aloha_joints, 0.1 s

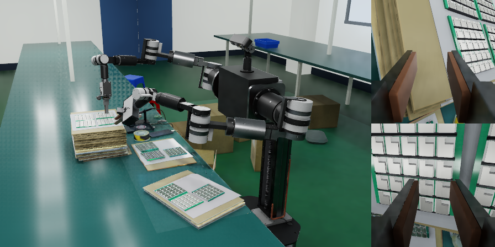R joints 12 67 -5 -40 111 90 19, 671 -380 215, 5 26 -96, 1 -96 -26, 22. L joints -7 111 2 -40 95 -40 117, 646 -193 219, 51 -61 -60, -24 -77 58, 23. Camera 938 1681 882, -32 -88 -34, -94 34 0
[-0.124, 1.940, 0.036, -0.690, 1.655, -0.703, 2.045, 0.30, 0.205, 1.174, -0.082, -0.706, 1.929, 1.578, 0.328, 0.30]

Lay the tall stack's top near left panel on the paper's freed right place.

[-0.137, 1.936, 0.080, -0.691, 1.607, -0.682, 2.049, 0.30, 0.200, 1.179, -0.081, -0.695, 1.928, 1.577, 0.320, 0.30]
